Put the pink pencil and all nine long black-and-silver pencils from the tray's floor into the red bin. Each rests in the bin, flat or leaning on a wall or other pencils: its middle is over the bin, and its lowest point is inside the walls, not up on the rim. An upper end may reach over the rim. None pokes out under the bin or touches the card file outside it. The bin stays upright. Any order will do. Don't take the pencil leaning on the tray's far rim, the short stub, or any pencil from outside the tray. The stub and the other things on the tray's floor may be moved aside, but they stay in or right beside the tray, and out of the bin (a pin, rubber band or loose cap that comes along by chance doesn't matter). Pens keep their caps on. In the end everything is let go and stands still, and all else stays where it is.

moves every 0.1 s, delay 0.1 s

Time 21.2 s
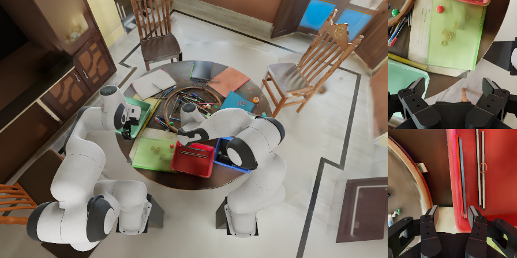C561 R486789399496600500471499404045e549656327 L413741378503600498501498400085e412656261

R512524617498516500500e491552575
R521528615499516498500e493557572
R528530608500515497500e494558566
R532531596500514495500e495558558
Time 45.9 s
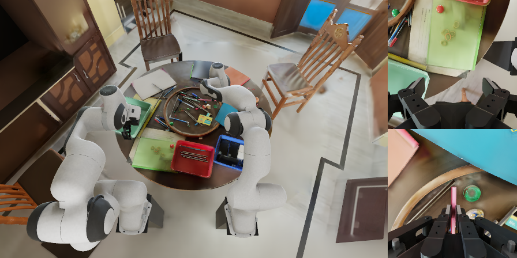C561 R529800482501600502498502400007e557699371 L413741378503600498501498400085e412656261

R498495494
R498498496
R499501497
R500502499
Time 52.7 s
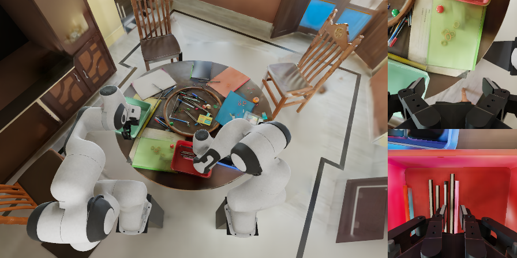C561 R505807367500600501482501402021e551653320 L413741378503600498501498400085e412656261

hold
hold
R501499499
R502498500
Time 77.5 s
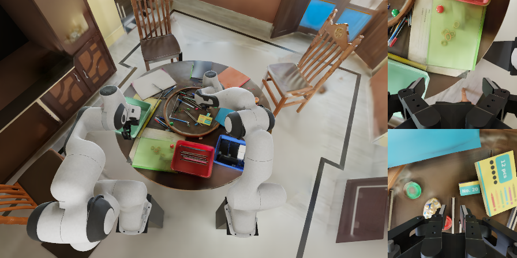C561 R518801463500600500439500421019e555686363 L413741378503600498501498400085e412656261

R499515501
R499514502
R498513503
R498512505
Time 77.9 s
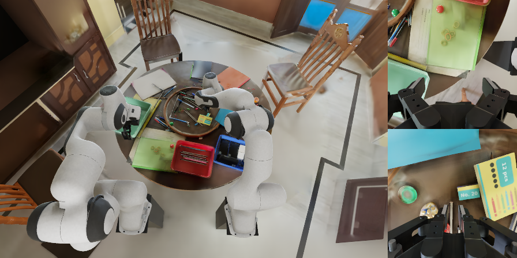C561 R519805462501600498439499421016e555687364 L413741378503600498501498400085e412656261

R498511506
R498511507503500501500
R497510508503500501500
R497509508503500501500
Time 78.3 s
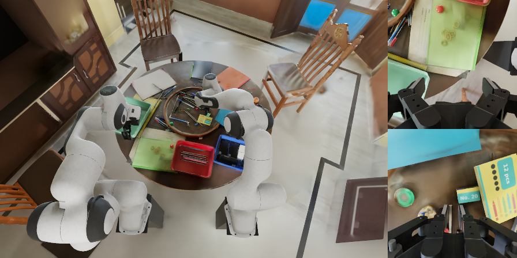C561 R519807462501600498439499421016e555688365 L413741378503600498501498400085e412656261

R497507508503500501500
R497505508503500501500
R497504508503500501500
R497504507503500502500
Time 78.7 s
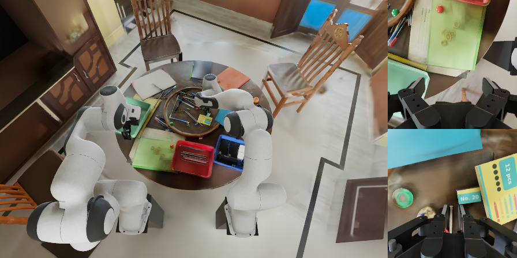C561 R519808462501600498439499420016e555688365 L413741378503600498501498400085e412656261

R497504506
R498504504501501501483
R500502502501501500483
R500502501500500500487
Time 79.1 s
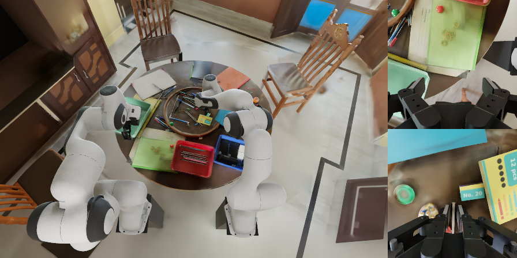C561 R518808463500600500439500421010e555689365 L413741378503600498501498400085e412656261

R500502499500500500493
R500502499500500500493
R500502499500500500493
R500502499
R500502498
R500502498
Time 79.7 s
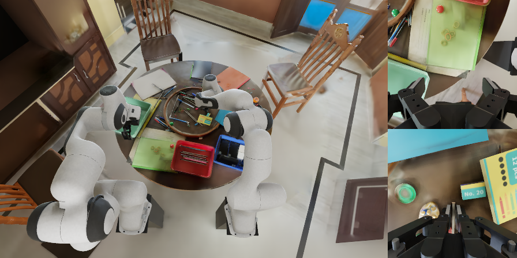C561 R518808464500600501439501421007e555689365 L413741378503600498501498400085e412656261

R500501498
R500497498
R500493498
R500484498
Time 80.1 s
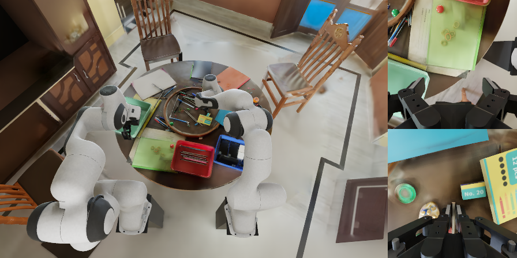C561 R518808464500600501439501421007e555689365 L413741378503600498501498400085e412656261

R500474498
R500466498
R500459498
R500464496
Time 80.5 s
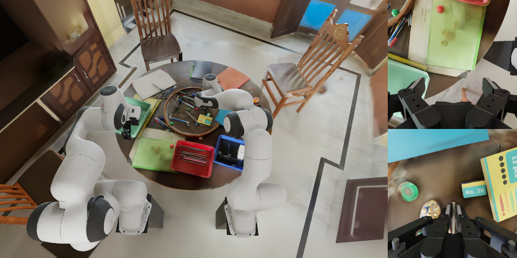C561 R518806465500600502439502421007e555688365 L413741378503600498501498400085e412656261

R501471493
R501479491
R501484490497500500493
R501486490497500500493
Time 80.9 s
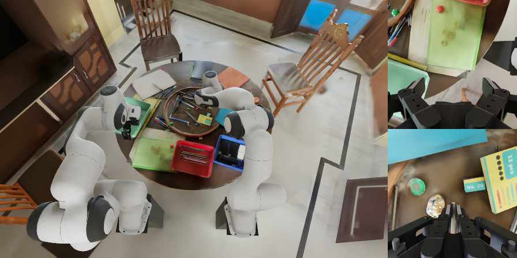C561 R518801466500600503439503421007e555686364 L413741378503600498501498400085e412656261

R500486490497500501493
R500486492
R500489493
R501493495
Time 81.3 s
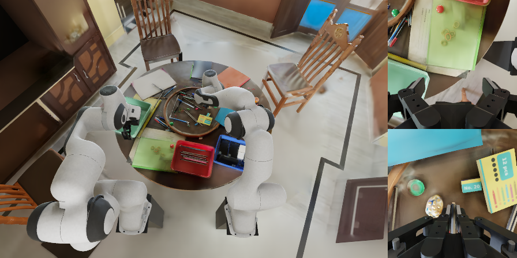C561 R518799465501600501439502421006e555685363 L413741378503600498501498400085e412656261

R501498496
R500502497
R500503499
R499503500
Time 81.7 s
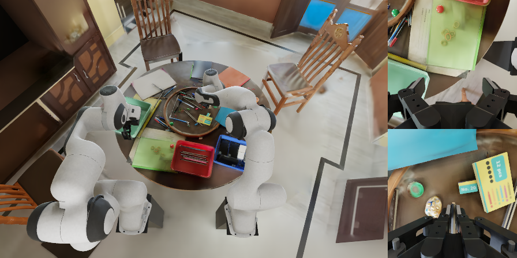C561 R518797463500600500438500421006e556683362 L413741378503600498501498400085e412656261

R499501502
R499500503
R499500503
R499500503
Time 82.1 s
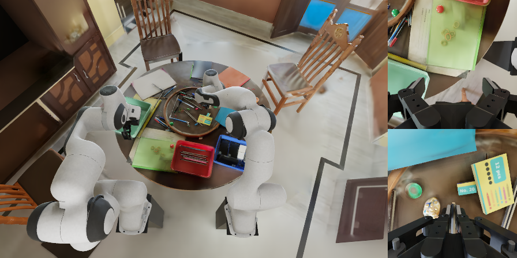C561 R518798463500600500439500421006e556683362 L413741378503600498501498400085e412656261

R499500503
R499500503
R499500503
R498497490501498500494
R498494476500497500494
R498491460500495500494
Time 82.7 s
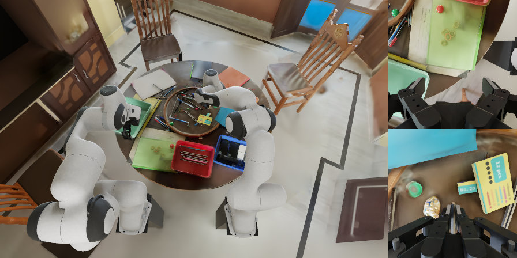C561 R518798463500600500440500420006e556683361 L413741378503600498501498400085e412656261

R499488449500494499494
R500487449500494499494
R502486447500494499494
R503487445500494499494
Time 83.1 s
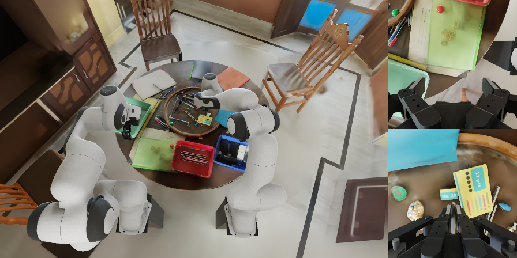C561 R516795452499600500444499417006e556676356 L413741378503600498501498400085e412656261

R503488446501494499494
R503490444501494499494
R503490443501494500494
R503491443500494500494
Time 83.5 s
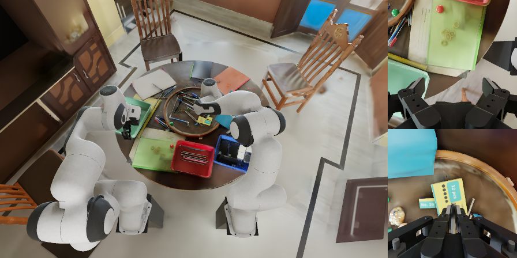C561 R515793438500600500450500414006e557667347 L413741378503600498501498400085e412656261

R504492443500494499494
R504494443501494499494
R503495445501494499494
R502496444501494500494
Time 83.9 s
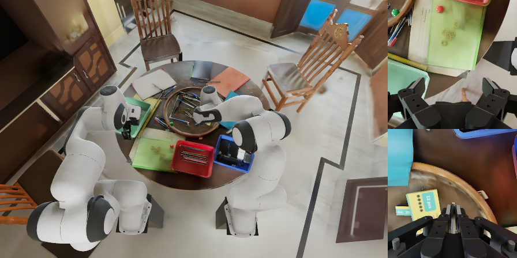C561 R514792423500600499455499411006e557661338 L413741378503600498501498400085e412656261

R503496445501494500494
R503495446502494500494
R504495447502494499494
R503495446502494499494
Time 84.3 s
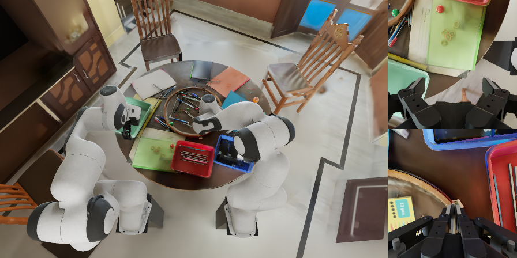C561 R512792408499600499461498408006e557656329 L413741378503600498501498400085e412656261

R503495448502494499494
R503495448502494499494
R502495448502494499494
R501495449502494499494
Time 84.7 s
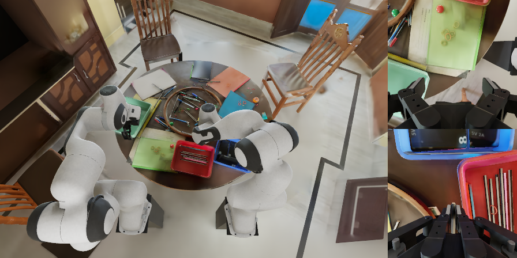C561 R512792394499600498467498406006e556652319 L413741378503600498501498400085e412656261

R500495448502493499494
R500494448503493500494
R501494449503493500494
R501499450503493499494
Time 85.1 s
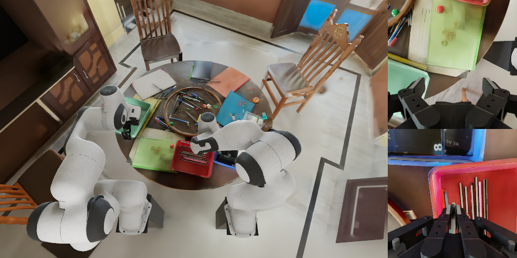C561 R511792379499600498473497404006e554649308 L413741378503600498501498400085e412656261

R501504451503493499494
R501506458503494499494
R501519468503496500494
R501529476502497500494
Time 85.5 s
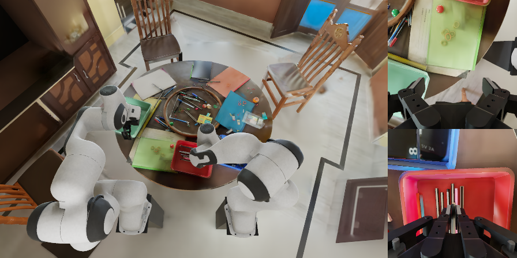C561 R511794365500600499479499402006e554649299 L413741378503600498501498400085e412656261

R500526486
R498528491
R496529497
R495527500
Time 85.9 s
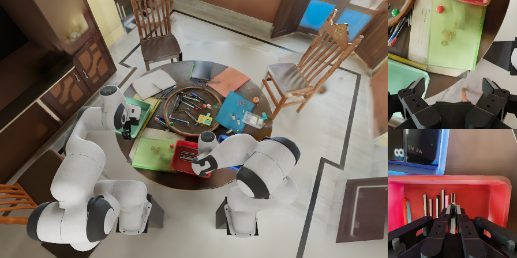C561 R512800360500600501483501402006e553649302 L413741378503600498501498400085e412656261

R494525499
R493518498
R493511500
R493506502500502501514
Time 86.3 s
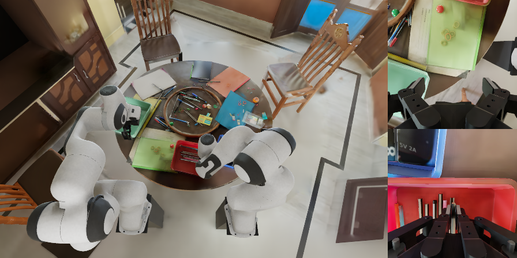C561 R513806360501600500483500401006e552650311 L413741378503600498501498400085e412656261

R494503504500502501514
R494502504500502501513
R495502504
R495502503
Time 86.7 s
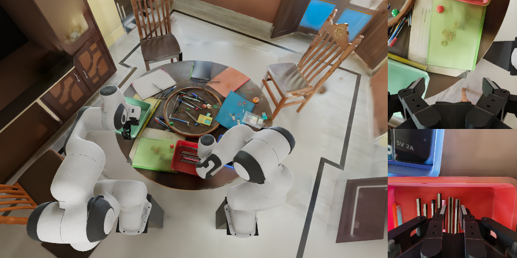C561 R512807360500600500482500402020e552651313 L413741378503600498501498400085e412656261

R496502502
R498502501
hold
hold
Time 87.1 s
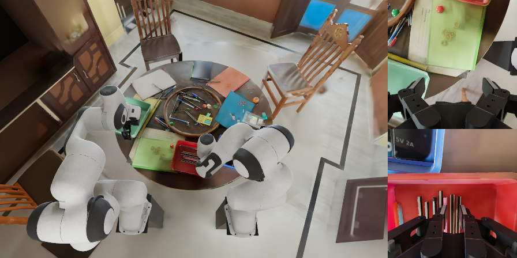C561 R511807360499600500481500402020e552651315 L413741378503600498501498400085e412656261

hold
hold
R500492499
R500486499
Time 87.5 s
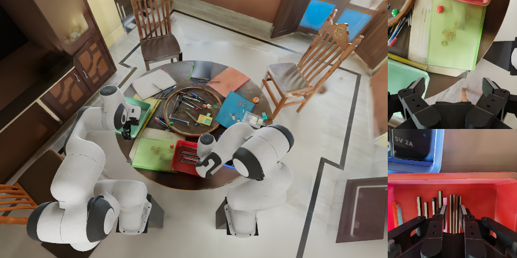C561 R511808360499600500481499402020e552651315 L413741378503600498501498400085e412656261

R500475499501499499525
R501466499501498498525
R503460498501497498521
R503457497501497498513
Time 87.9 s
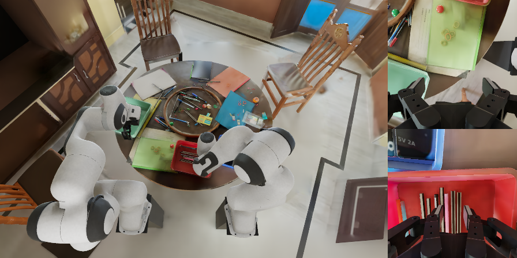C561 R510804361498600499479499402036e552650309 L413741378503600498501498400085e412656261

R504466495501497498500
R505477495
R506487494
R507494493
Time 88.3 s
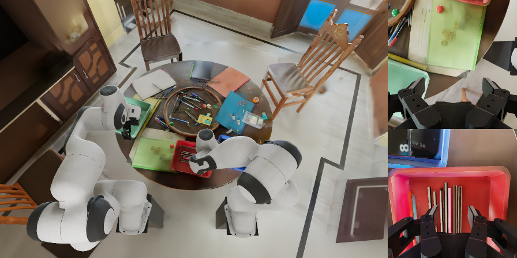C561 R509795362499600502480502402045e553649297 L413741378503600498501498400085e412656261

R507497492
R507497492
R506497493
R504496496
